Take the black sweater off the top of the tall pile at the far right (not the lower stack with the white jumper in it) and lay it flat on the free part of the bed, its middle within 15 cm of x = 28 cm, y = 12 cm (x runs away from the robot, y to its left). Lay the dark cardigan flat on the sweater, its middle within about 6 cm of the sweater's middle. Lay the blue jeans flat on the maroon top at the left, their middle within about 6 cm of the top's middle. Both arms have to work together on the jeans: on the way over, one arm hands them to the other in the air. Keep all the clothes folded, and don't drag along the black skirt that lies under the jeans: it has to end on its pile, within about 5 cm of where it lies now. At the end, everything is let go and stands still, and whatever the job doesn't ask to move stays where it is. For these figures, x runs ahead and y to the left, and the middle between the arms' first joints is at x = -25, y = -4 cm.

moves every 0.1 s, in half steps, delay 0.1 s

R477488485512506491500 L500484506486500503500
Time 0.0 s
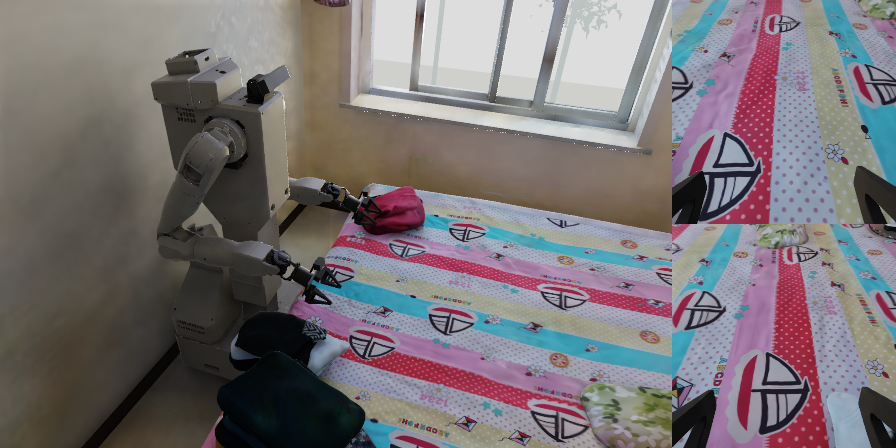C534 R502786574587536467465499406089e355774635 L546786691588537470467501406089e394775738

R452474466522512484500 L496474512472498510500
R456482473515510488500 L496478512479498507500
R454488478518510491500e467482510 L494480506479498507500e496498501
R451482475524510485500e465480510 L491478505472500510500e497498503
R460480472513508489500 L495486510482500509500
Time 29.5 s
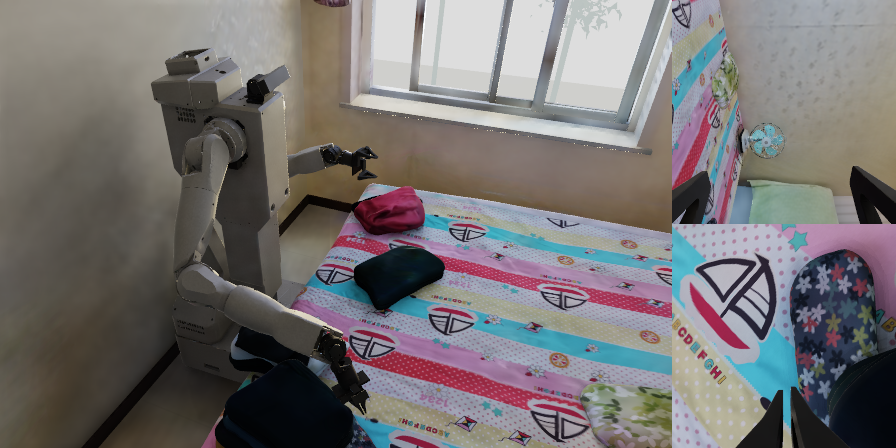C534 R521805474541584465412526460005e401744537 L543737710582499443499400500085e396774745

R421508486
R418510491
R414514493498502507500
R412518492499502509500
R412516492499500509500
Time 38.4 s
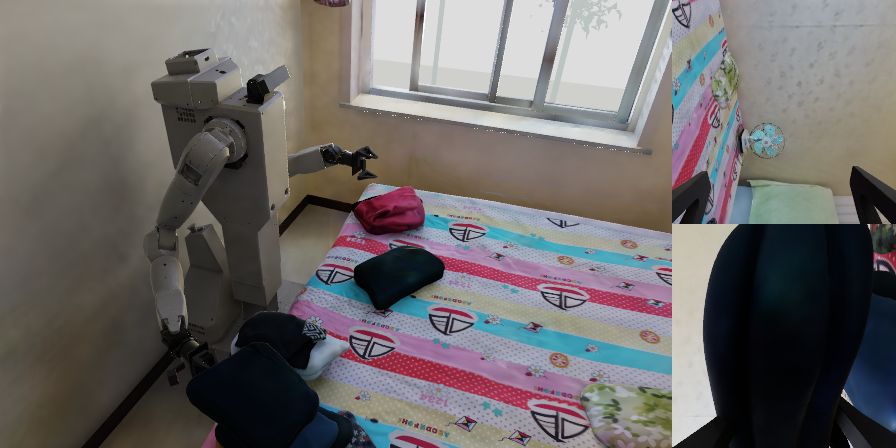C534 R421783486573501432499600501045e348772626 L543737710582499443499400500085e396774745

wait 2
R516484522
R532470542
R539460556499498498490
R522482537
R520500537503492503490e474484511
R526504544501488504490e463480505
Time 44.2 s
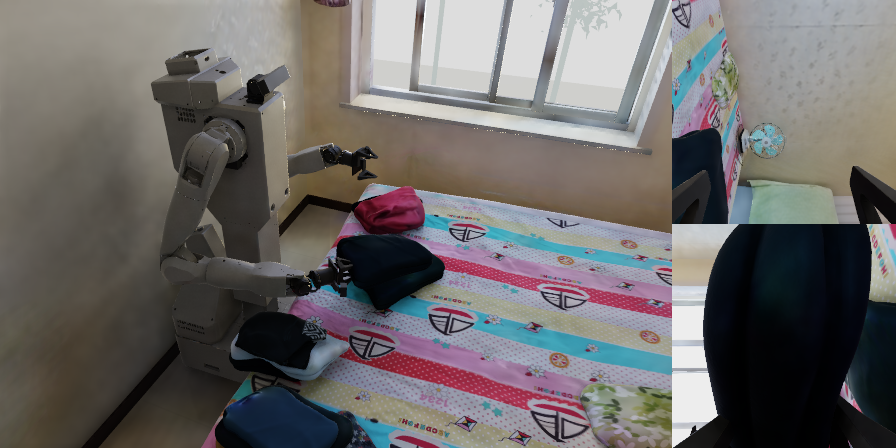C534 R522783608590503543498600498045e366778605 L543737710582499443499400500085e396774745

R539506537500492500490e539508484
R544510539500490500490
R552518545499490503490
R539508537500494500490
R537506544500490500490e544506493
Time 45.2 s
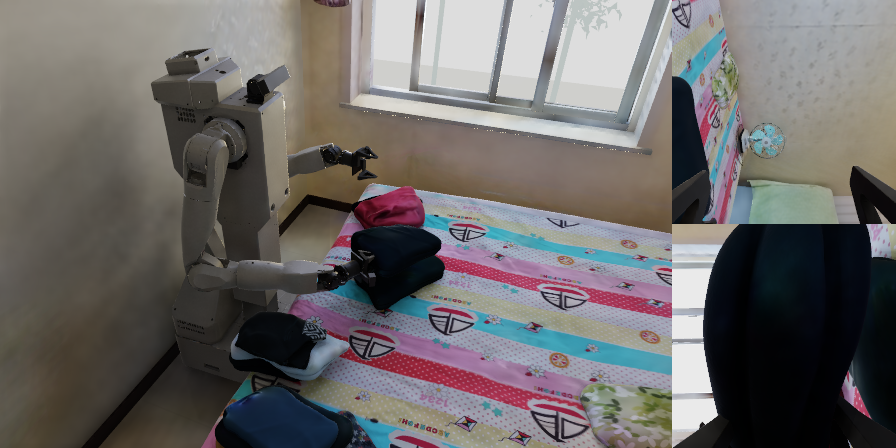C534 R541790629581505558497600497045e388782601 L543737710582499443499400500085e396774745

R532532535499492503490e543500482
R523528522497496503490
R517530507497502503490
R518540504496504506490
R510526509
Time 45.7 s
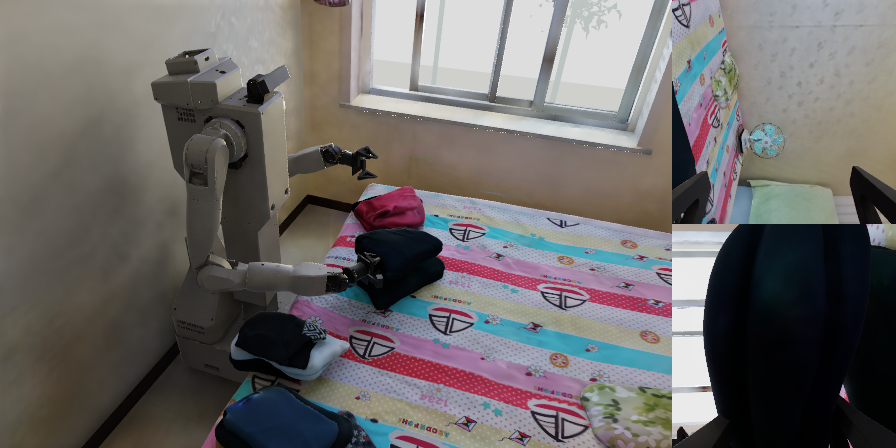C534 R546798634578508562494600494045e395782599 L543737710582499443499400500085e396774745

R505518515
R506516511499500503490e509498490
R507520508e510498488
R509516501
R507516495
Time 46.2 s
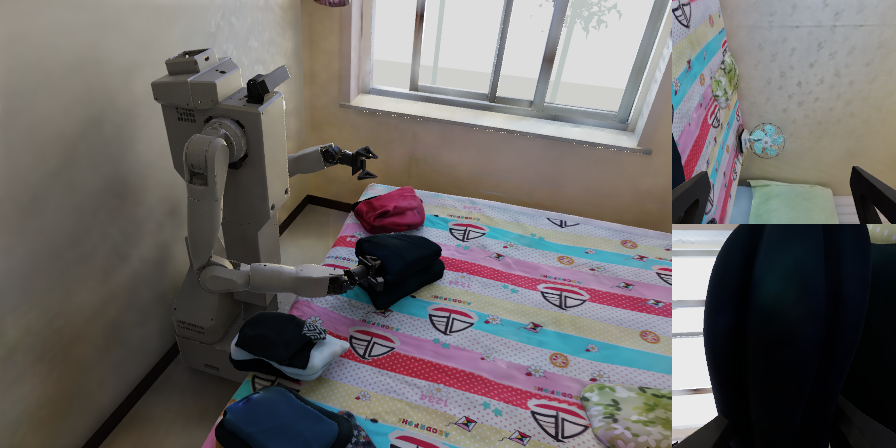C534 R546803637577511562491599493046e397782598 L543737710582499443499400500085e396774745

R507514502498502501490
R506514506
R505512507499500503490
R505506507
R505500507
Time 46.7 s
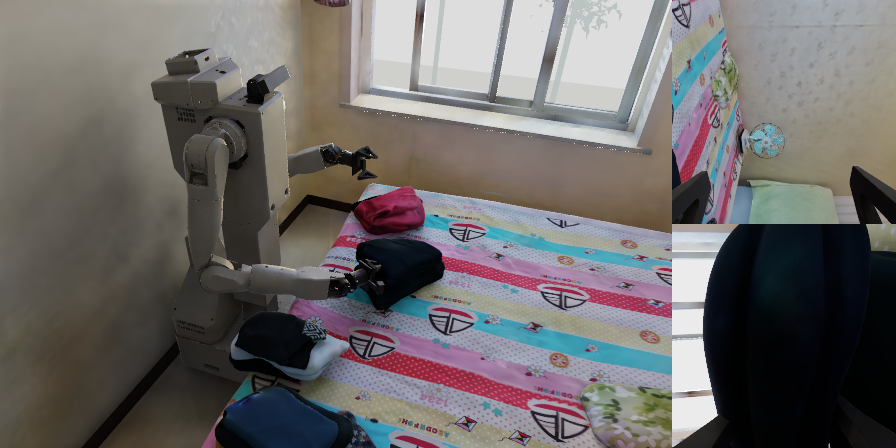C534 R547807636578513562490599491045e398782598 L543737710582499443499400500085e396774745

R505498507
R505498507
R504500505
R504498505
hold
hold
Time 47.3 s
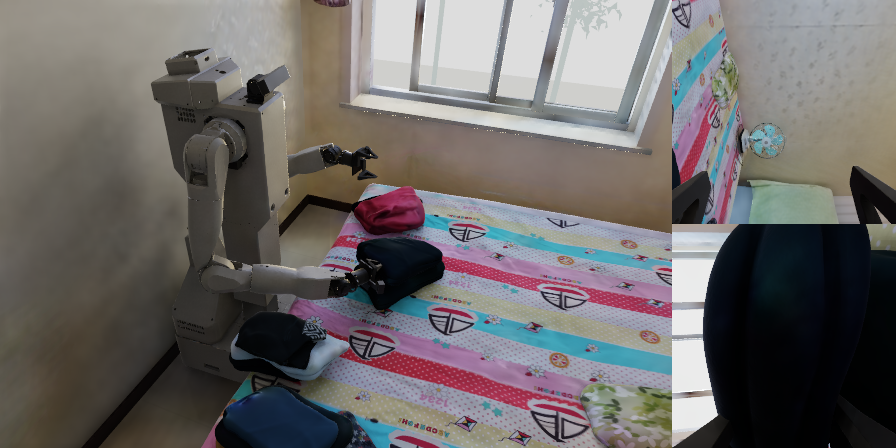C534 R547807637578513562490599492045e398782598 L543737710582499443499400500085e396774745

hold
hold
R501504502497500503514
R503508503493500509512
R506506504491500510523
R506510504489500510514
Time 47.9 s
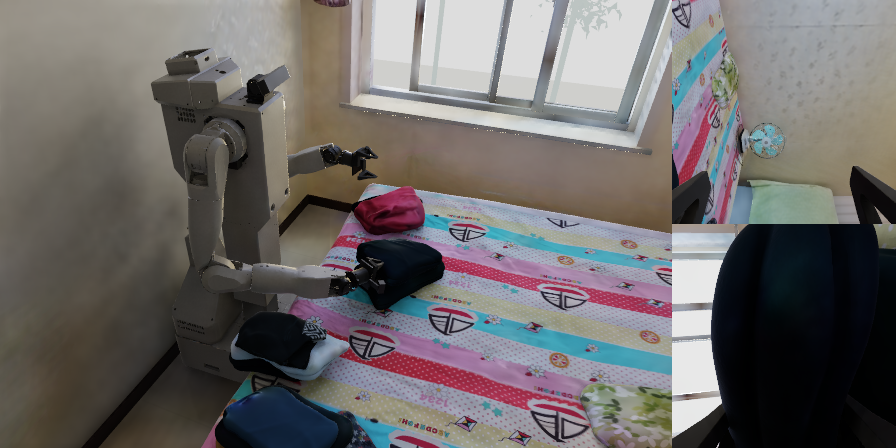C534 R548807637577516561487599490058e399782598 L543737710582499443499400500085e396774745

R503516503490500512519
R501520504488500513513
R477516483491500510507
R454512461495500504500
R437516450
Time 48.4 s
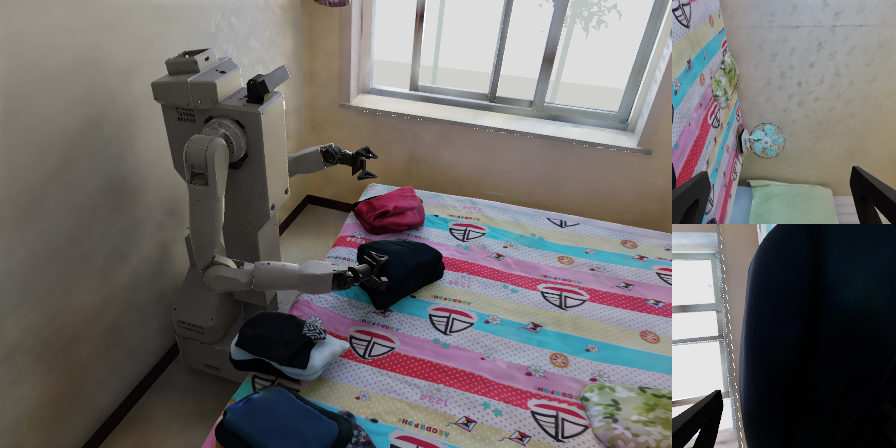C534 R548805637576522561482597486080e399782598 L543737710582499443499400500085e396774745

R428534441492500507500
R432512448494506506500
R439482454495510504500
R445458458496516501506e424486489
R445446460497520503506
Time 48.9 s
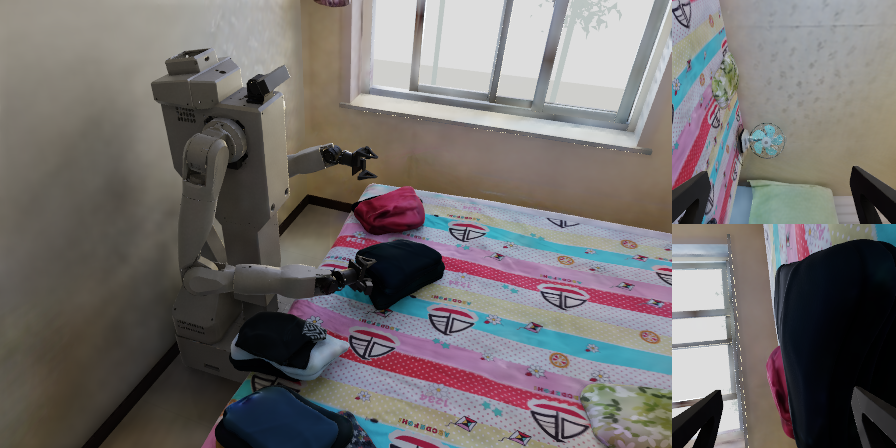C534 R536799625580520556483598488081e384779593 L543737710582499443499400500085e396774745

R445440458497522503507
R445440460497522503500
R463476479497512503500
R479512495496502506500
R491534499493500509500
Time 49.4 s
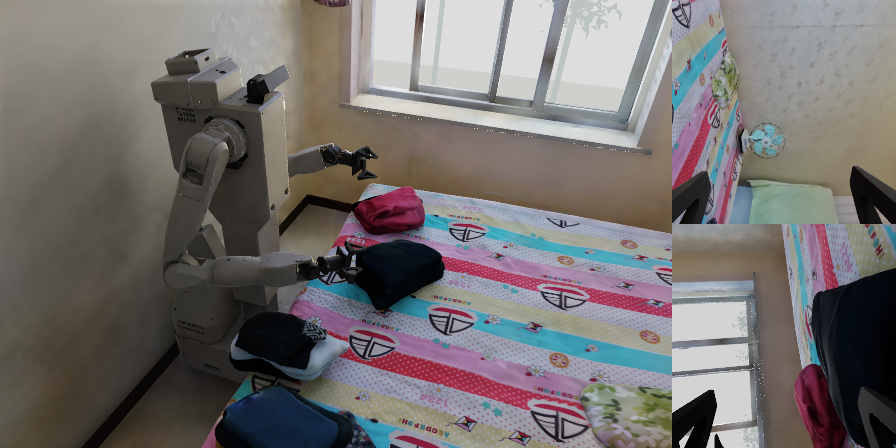C534 R527780617589515544486599494088e370777594 L543737710582499443499400500085e396774745

R492530496493500509500e495500508
R492526496495500508500
R493526498494500506500
R494518496
R497514497
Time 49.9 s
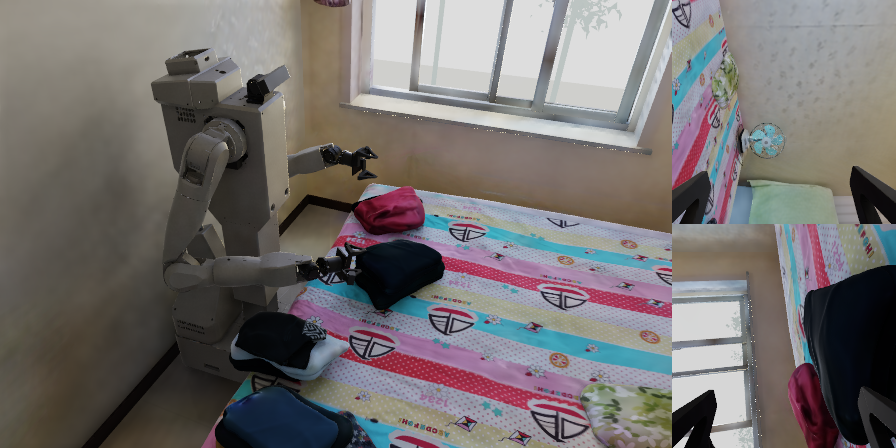C534 R526783618588518543484598492088e370777595 L543737710582499443499400500085e396774745

R497508499
hold
hold
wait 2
R478496480500506500500
R456492461502514499500
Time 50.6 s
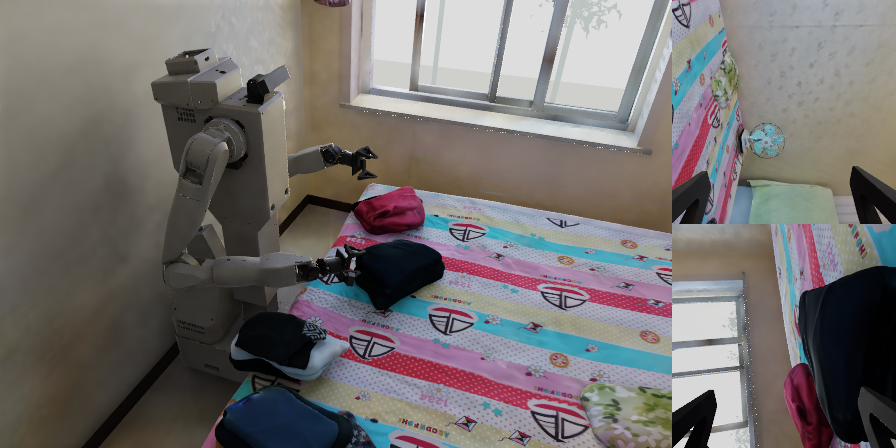C534 R526784617588520543482598491088e368777595 L543737710582499443499400500085e396774745

R439490454502516499500
R458498477500508500500
R460496478500510500500
R457486463501514497500
R443484455503516497500
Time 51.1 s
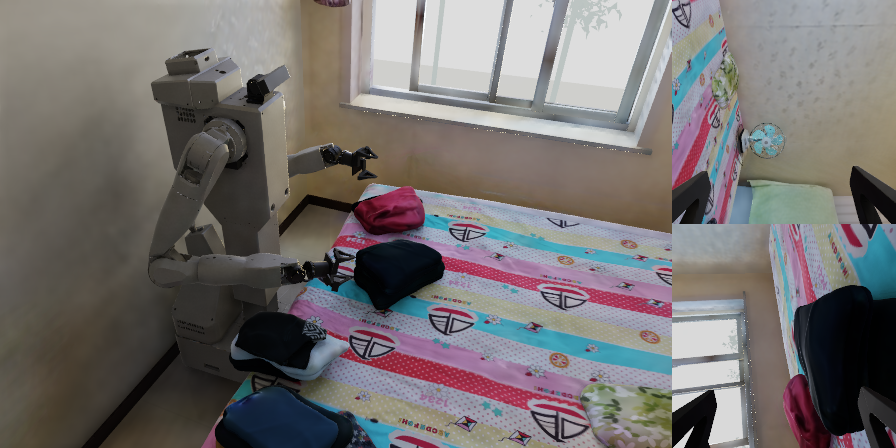C534 R515783607592520533482598492088e357773596 L543737710582499443499400500085e396774745

R460498476502510499500e456484520
R460498478500510500500e459484523
R455488465501514497500
R444482457501516497500
R460498476502510499500
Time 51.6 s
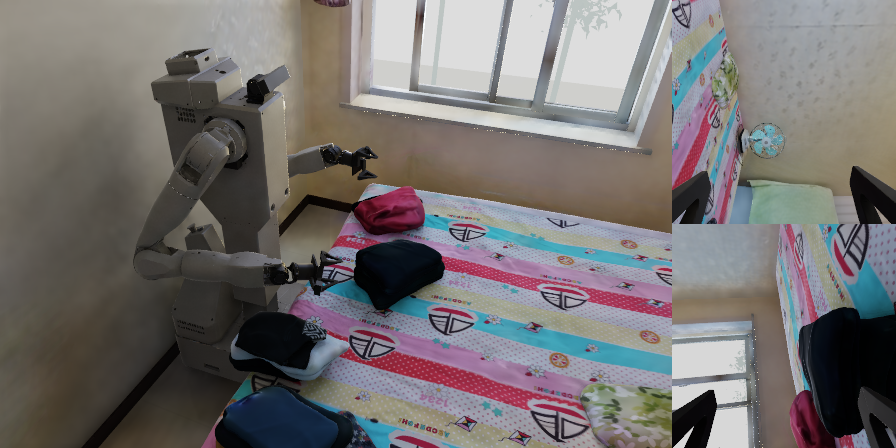C534 R504780597596518522483598495088e344767600 L543737710582499443499400500085e396774745

R462498478502510499500
R455488465501514497500
R442484453501518497500
R461496476502510499500
R463496479502510499500
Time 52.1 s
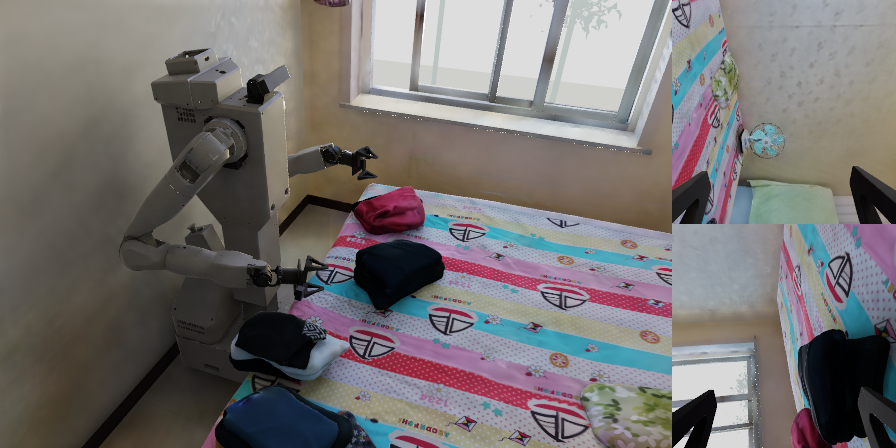C534 R492779587598517511483598496088e333761605 L543737710582499443499400500085e396774745

R456488467501514497500e468480541
R442484453501518497500e460474555
R461496476504510499500
R463496479504510499500
R456488467501512497500
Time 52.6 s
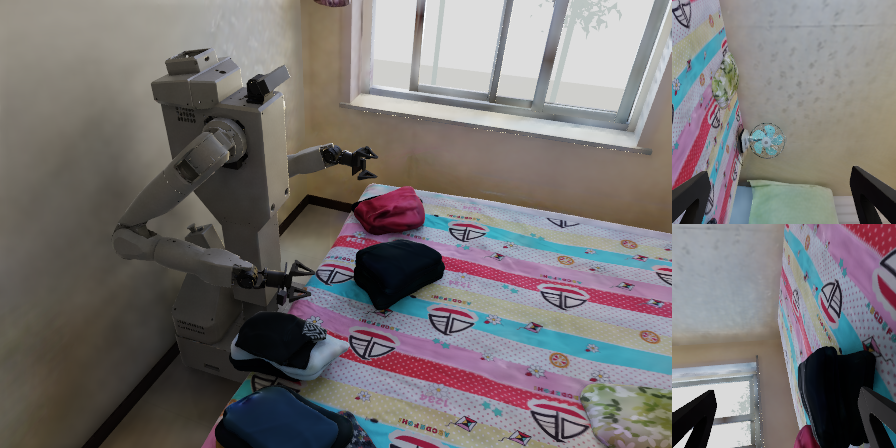C534 R482777579599517501484599499088e326755613 L543737710582499443499400500085e396774745

R444486452501516497500e478480561
R463498475502510499500e492496560
R466498476504512499500
R459492464503514497500
R447490447499518498500e498492565
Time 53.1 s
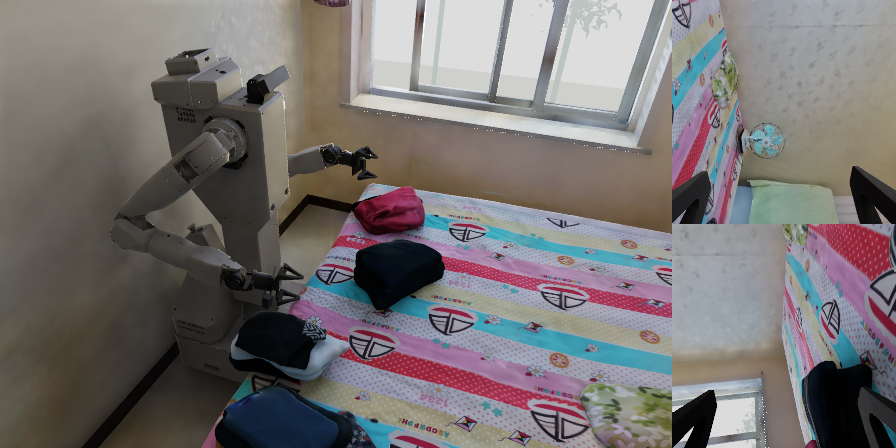C534 R472775570598515491485599501088e322753623 L543737710582499443499400500085e396774745

R446496450500516500500e506500576
R447496449503518497500
R450496450503516497500
R450496446502514499500e520510555
R450500444501514502500e532518559
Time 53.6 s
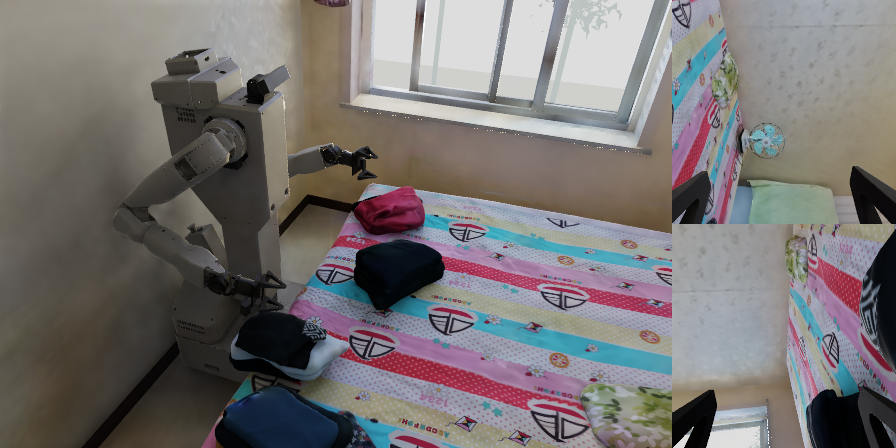C534 R459773556597514478486599502088e322751635 L543737710582499443499400500085e396774745

R450500444502516499500e535520555
R455500446504514499500
R459502445503512501500
R457500439501512502500e523518511
R477502466500506500500e531524521
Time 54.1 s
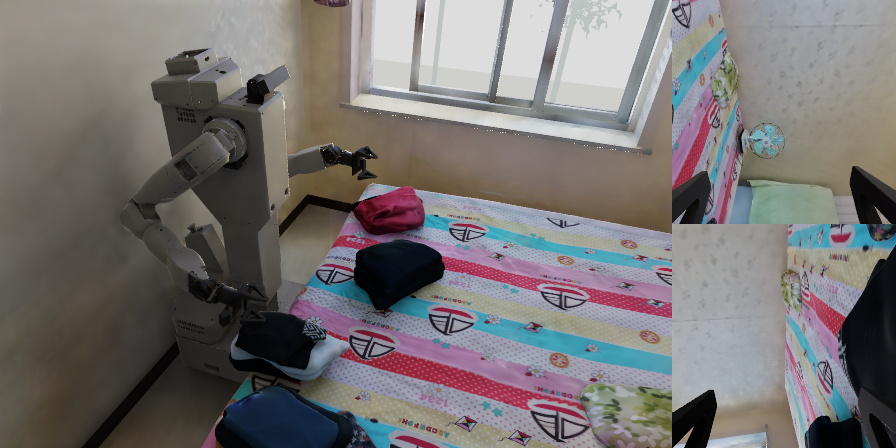C534 R446774542593517467484599505088e326753642 L543737710582499443499400500085e396774745

R479500465501508497500
R474502458504510499500
R459502438500514500500e520518497
R474500458500508500500e525520504
R481502464501506497500
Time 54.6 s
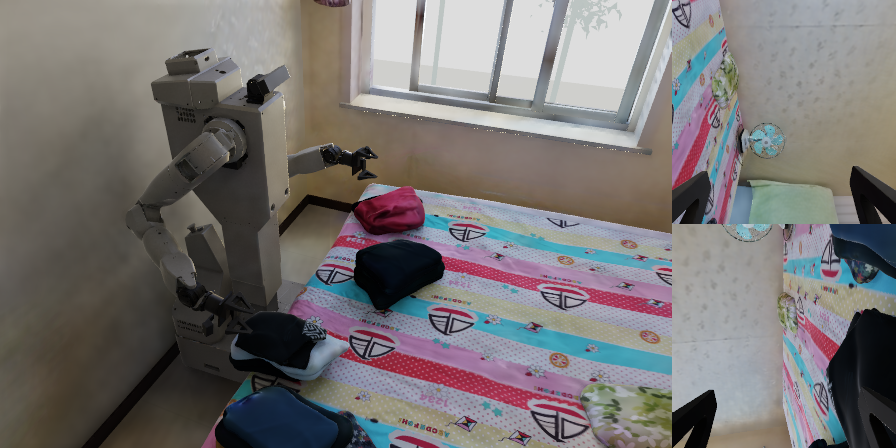C534 R437774529590518459483598506088e330757643 L543737710582499443499400500085e396774745

R476502458502508499500
R459502438500514500500
R474500458500508500500e519516495
R477500461500508500500e524520496
R474500452501510497500
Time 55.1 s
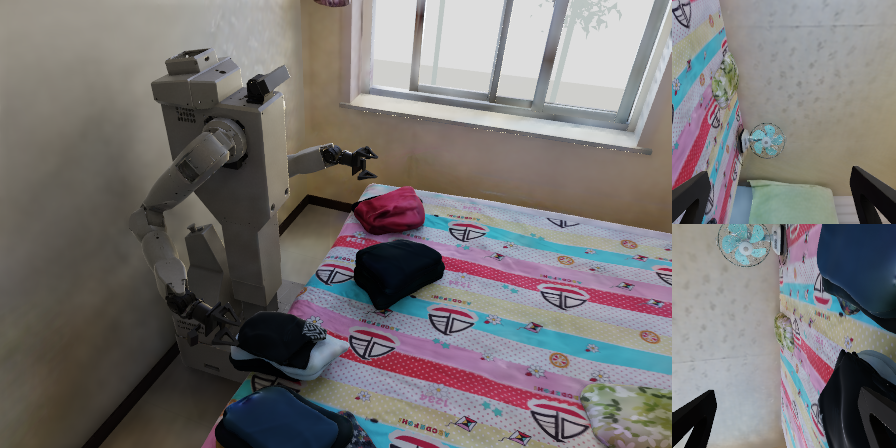C534 R430775519586519453483598508088e333760640 L543737710582499443499400500085e396774745

R464502441502512499500
R472502459501508502500
R477500459500508500500e519516487
R472504451500510500500e524522485
R467508444502512499500
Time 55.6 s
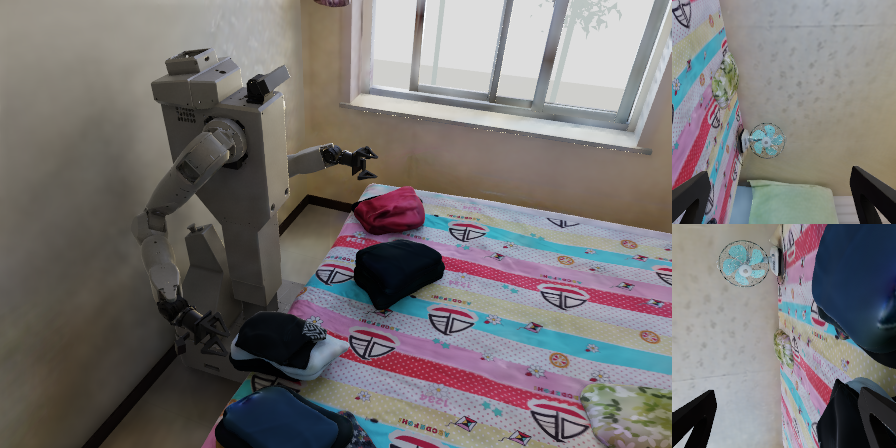C534 R422776508582520447483598510088e336762637 L543737710582499443499400500085e396774745

R471526449503512503500
R475542449505514507500
R486532467504510505500e525518487
R502538482506506506500e527518492
R510552492510504509500
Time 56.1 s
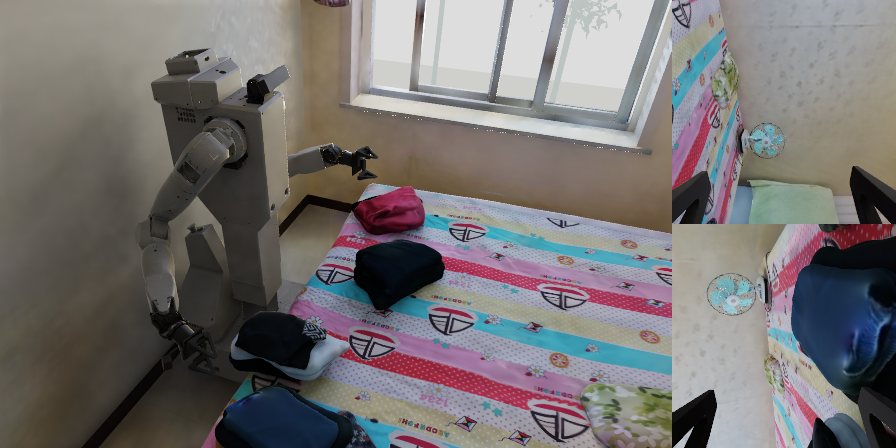C534 R415784497576526440480597516088e340766632 L543737710582499443499400500085e396774745

R508566493510504511500
R505540496506504506500
R507524495504504505500
R509526497504502505500
R509530497504502505500
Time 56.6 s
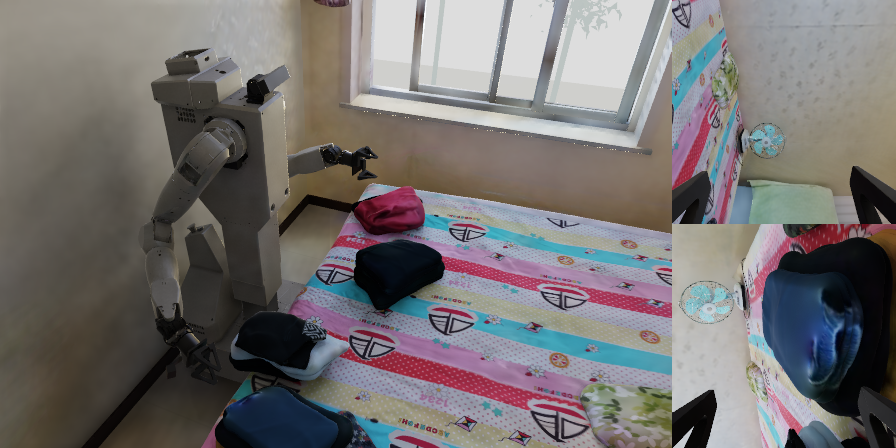C534 R416795496571535440473594523088e343768632 L543737710582499443499400500085e396774745

R508528499503502503500
R506520498503504503500
R506516498
R506514498503502501500e493496492
R506516498e490496491
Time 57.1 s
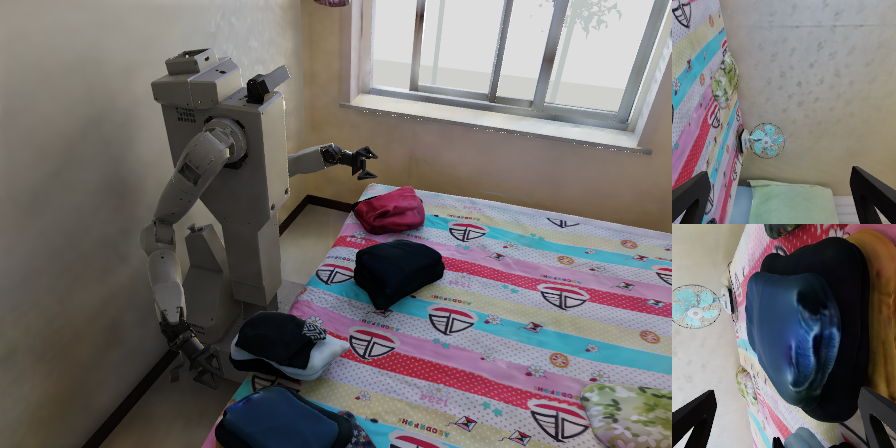C534 R417801496569540440470592526088e344769631 L543737710582499443499400500085e396774745

R504514499501500504500
R501512497
R501506497
R503502497
R504500499
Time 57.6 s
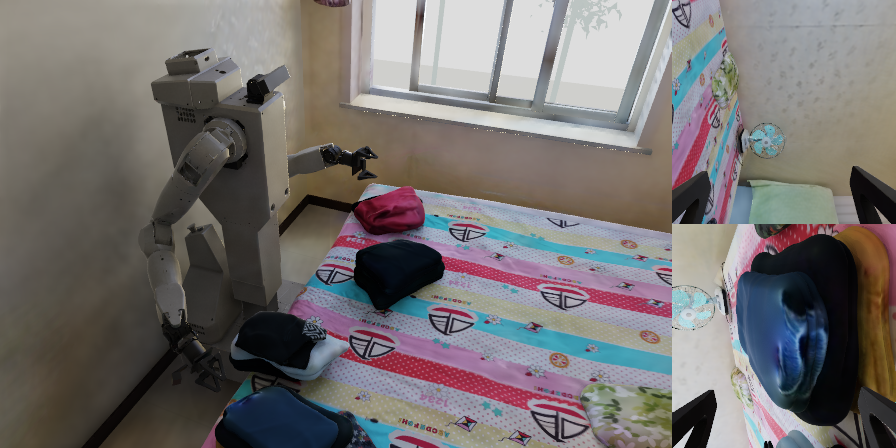C534 R418804496568542440469591527088e343768630 L543737710582499443499400500085e396774745

hold
hold
hold
hold
R516512492510502511486
R532524484522502524486
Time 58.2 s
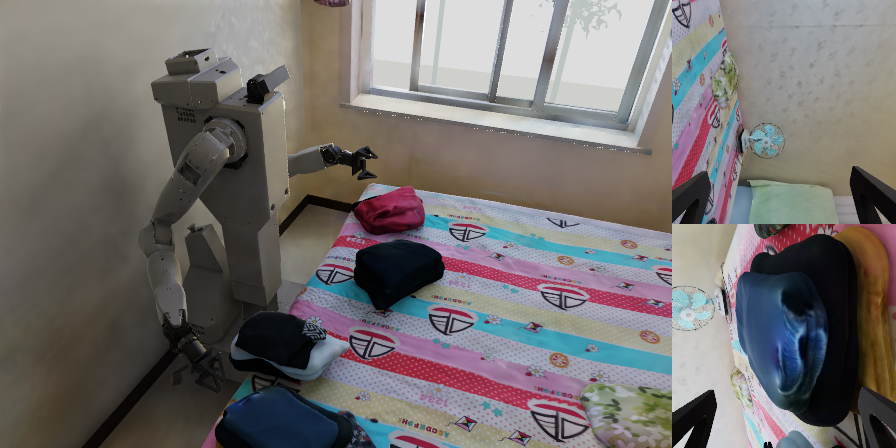C534 R418805496567544440467590529085e343769628 L543737710582499443499400500085e396774745

R547522477524500525477
R553510470521498522486
R547514470518498521483
R543518472518500519491
R540518469510500509495
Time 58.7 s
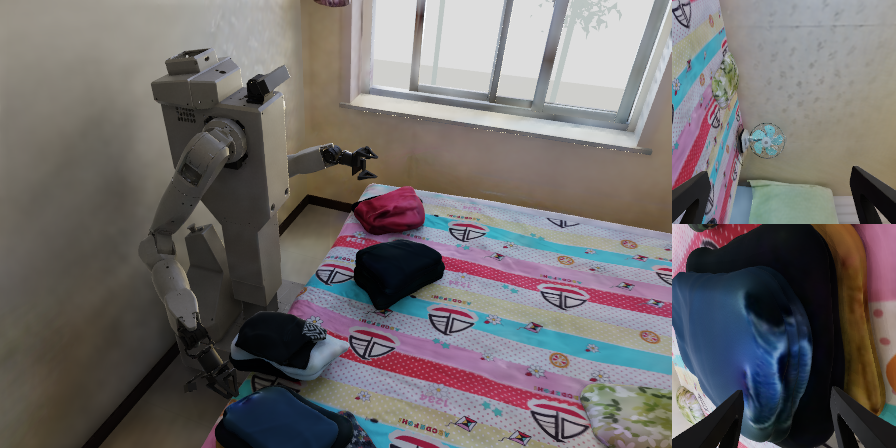C534 R427813491554569452448572546051e348771614 L543737710582499443499400500085e396774745

R539518467
R522510479499500498460
R506504494500500500460
R500500500500500500463
R501500502500500500466
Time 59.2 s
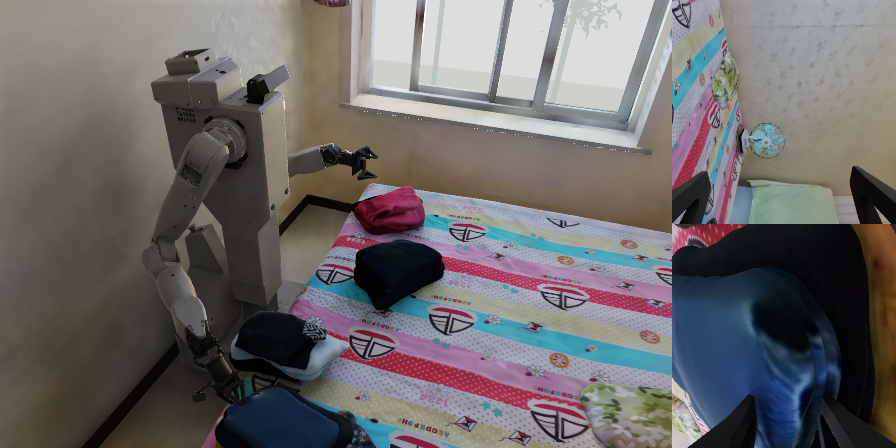C534 R432816486552572454447570548035e352773607 L543737710582499443499400500085e396774745

R501502502500500500466
R501500502500500500467
R472498512
R448498525
R448502527
R434508528502500506470
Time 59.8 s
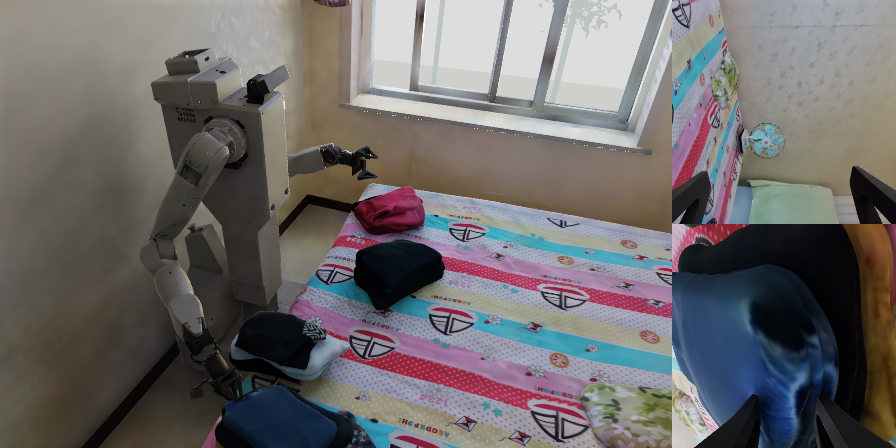C534 R429814489554570453448572547031e349772610 L543737710582499443499400500085e396774745

R428506530501500504471
R437508527502500506471
R463510516494502494540
R487510505486500484540
R493514505481500477536
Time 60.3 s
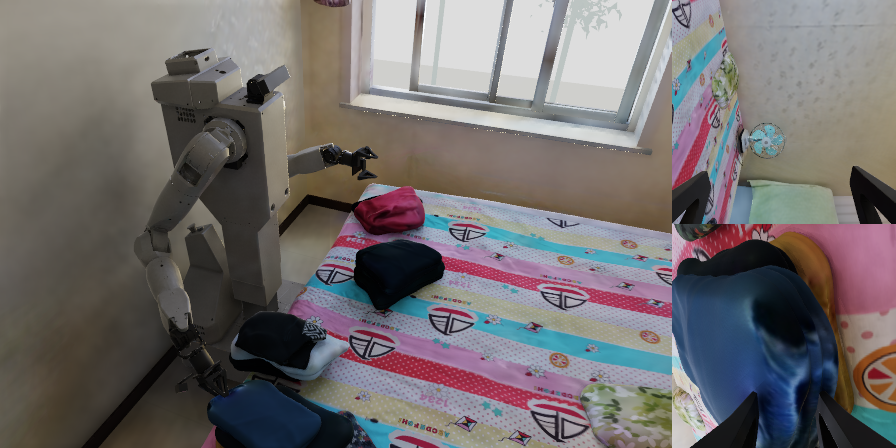C534 R419814493556566450450575544045e343769618 L543737710582499443499400500085e396774745

R493516505480502475515
R496516501480502475500
R503514497480500475500
R512506491478500476500
R517502488478500476500
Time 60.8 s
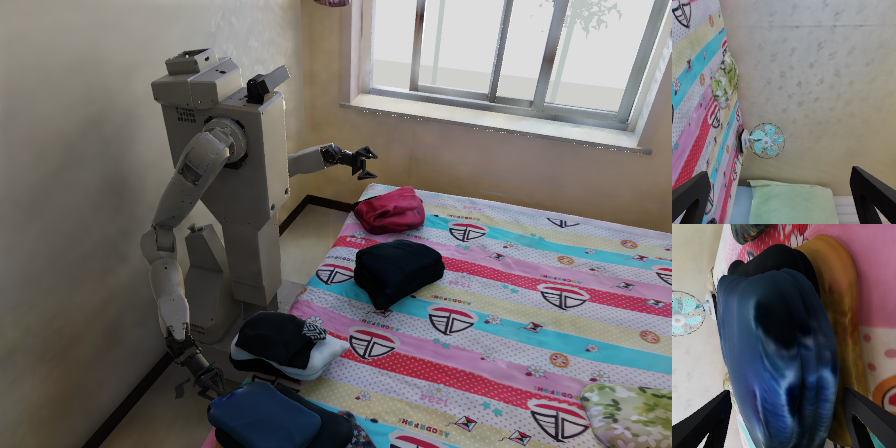C534 R419815492568540439470592527069e346771625 L543737710582499443499400500085e396774745

R517502489480500475500
R516506492480500475500
R514508491480500473500
R515506488480500473500
R510508492491500486460
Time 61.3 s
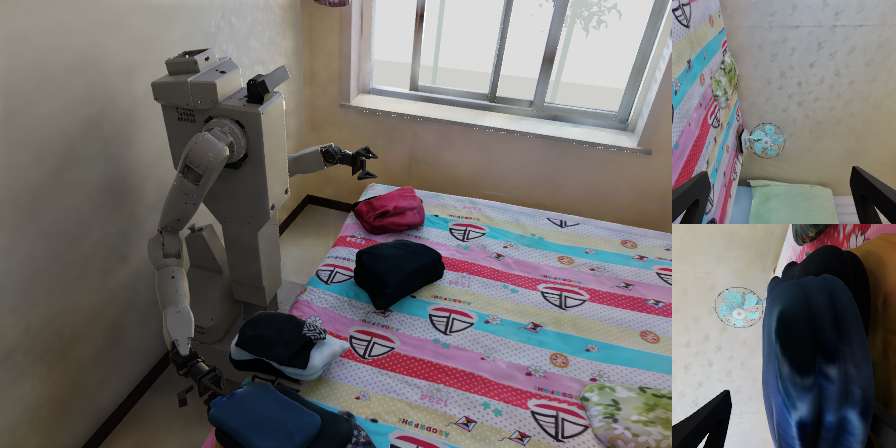C534 R422814489574509433493600506069e352774624 L543737710582499443499400500085e396774745

R505504496499500496460
R504496499500500500460
R499498498500500500466
R499496498500500500477
R500496500499500498479
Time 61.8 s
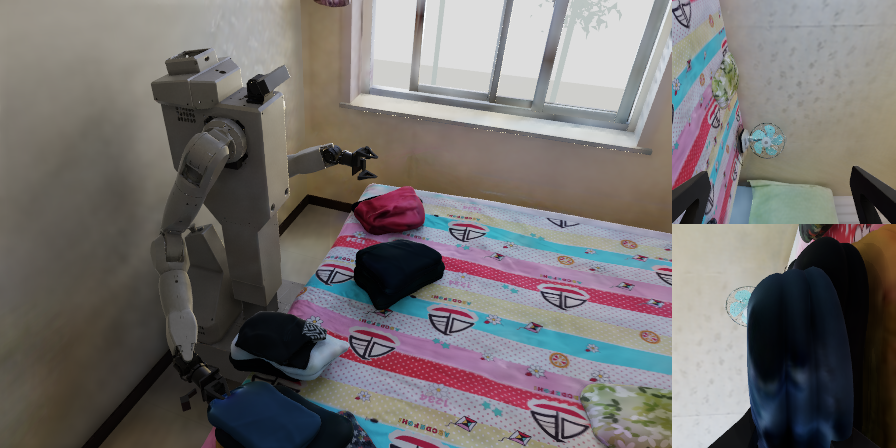C534 R424816488574506433496600504023e355775623 L543737710582499443499400500085e396774745

R500496500500500500479
R499496498500500500479
R500474500497500499490
R500452500497500497490
R500436500495500493490
R499426498492500490490
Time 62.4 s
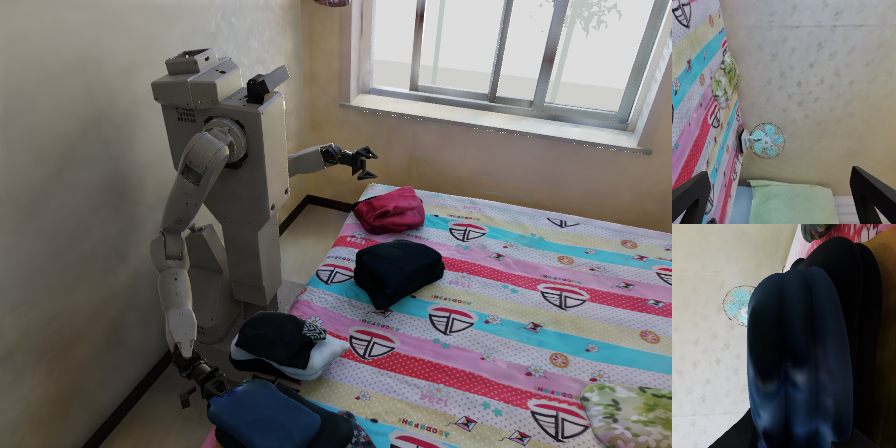C534 R424812489574508434493600505022e354774624 L543737710582499443499400500085e396774745

R501418496491500488490
R505410496491500488490
R507432495493500488490
R503460497494500489490
R502480499495500493490
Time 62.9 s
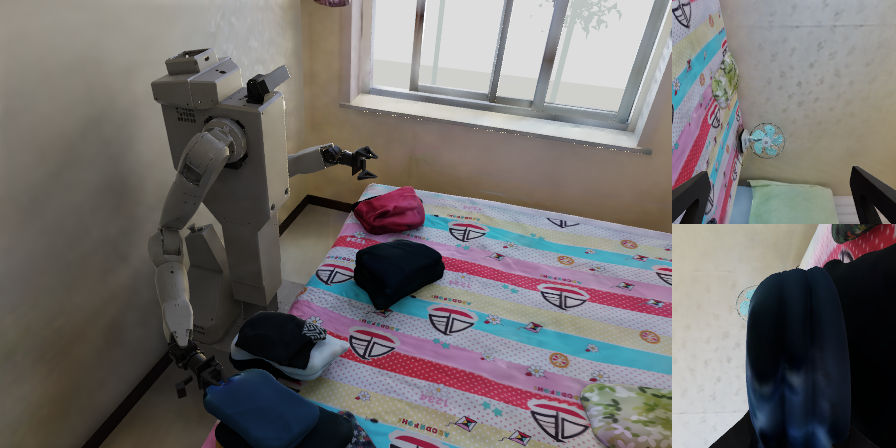C534 R423801489574505433496600502022e352773626 L543737710582499443499400500085e396774745

R504480499495500493490
R503478497497500491490
R505476496495500491490
R505480496495500493490
R503488497
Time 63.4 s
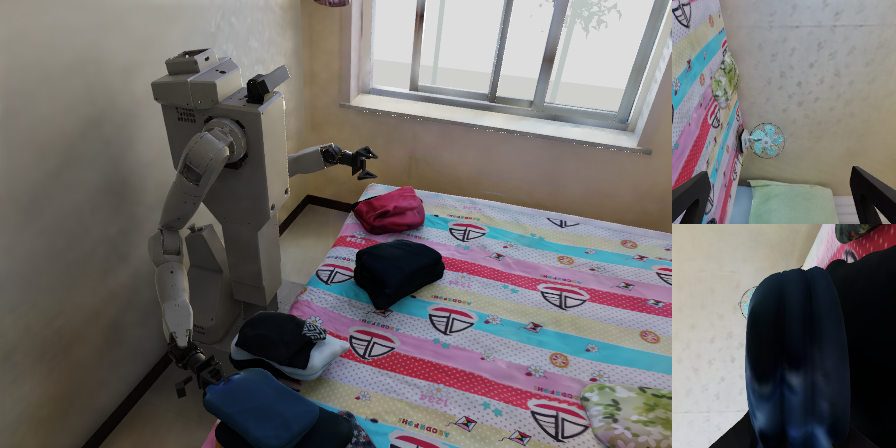C534 R423800489574502433498600501022e352773626 L543737710582499443499400500085e396774745

R501492497
R502494499
R502494499
R500496500
hold
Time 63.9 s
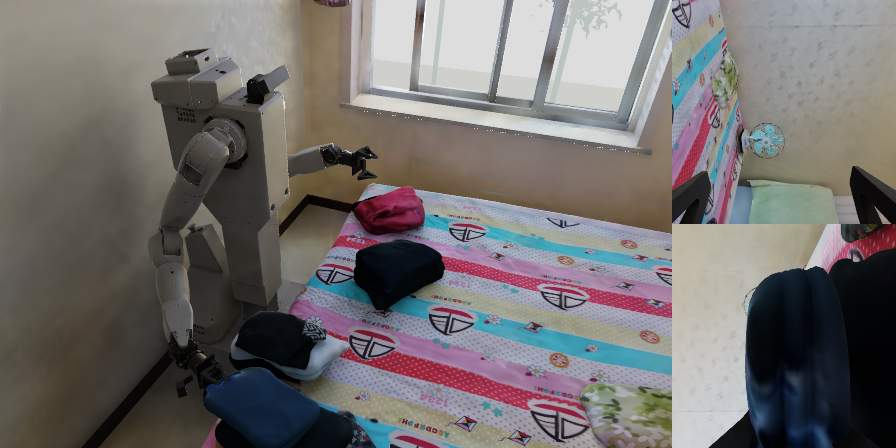C534 R424799489574501433499600501022e352773626 L543737710582499443499400500085e396774745

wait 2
R501470504 L499506492500502500500
R503442508 L496512484500504500500
R502422512 L495516481501506502500
R499450509 L497512491
R504464518 L496512489500504500500
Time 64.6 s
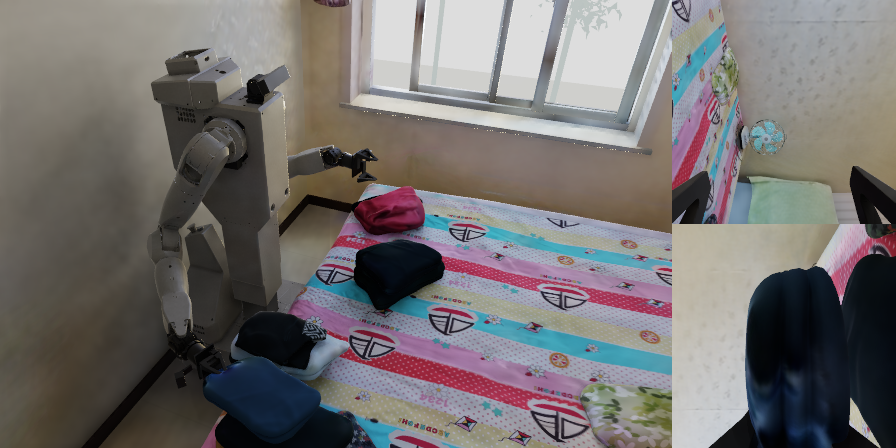C534 R425787490575499434501600499022e350772628 L543739708581499441500400501085e396774745

R511460524e476486517 L496516482500506500500
R511452526e472484517 L495518481500506500500
R524458536500490500490 L496516482500506500500
R533474545501484504490 L495516481500506500500
R531486544501484504490 L496516482
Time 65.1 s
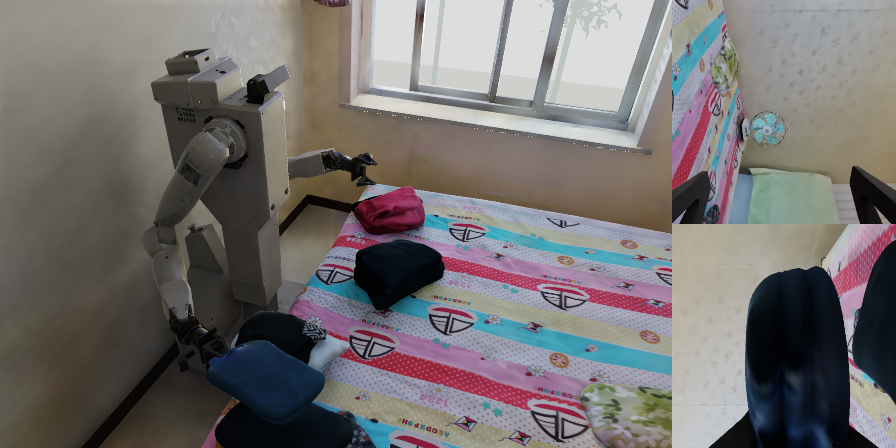C534 R428776495576500436500600500022e346770631 L542742704578499438499400501085e395774745

R535492549501484502490 L494514483500506500500
R541500553501484502490 L494514483500506500500e498496513
R545502560501482502490 L495516481500506500500
R547504564501482502490e482488509 L496518482503506501500
R545504560501482502490e484488508 L496516484502506499500
